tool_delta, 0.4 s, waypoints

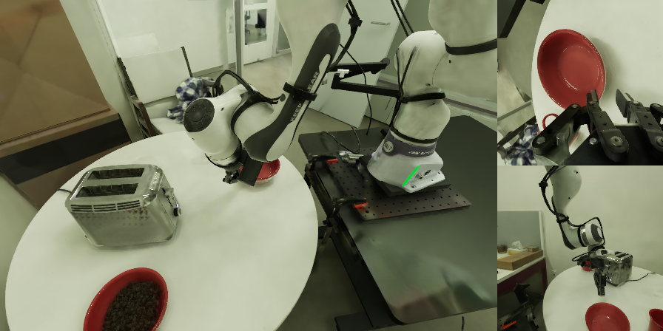R -21 492 524, 22 86 46, -40 51 -76, 31. Camera 584, 0 66 75, 100 0 0

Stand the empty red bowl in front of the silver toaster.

R510499540499503501501
